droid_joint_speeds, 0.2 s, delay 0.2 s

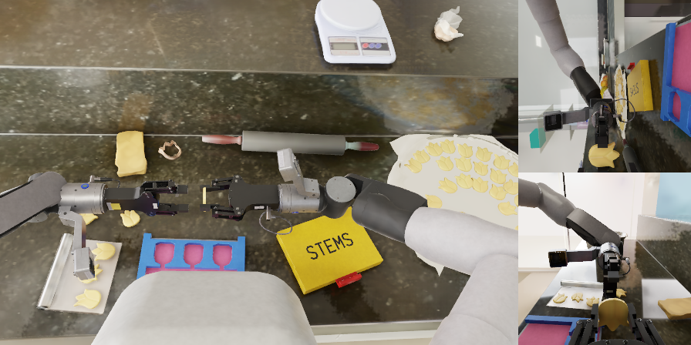R joints 82 46 -115 -86 86 -32 47, 415 21 141, -1 100 0, 100 1 0, 34. L joints -80 53 110 -79 46 -52 50, 414 71 138, 0 -100 -2, 0 2 -100, 56. Camera -7 11 846, 56 -11 -82, -6 -99 9

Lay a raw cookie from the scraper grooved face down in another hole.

[0.22, -0.13, -0.05, 0.19, -0.38, 0.05, 0.27, 0.55, -0.42, 0.24, 0.17, -0.25, -0.31, -0.17, -0.92, 0.20]
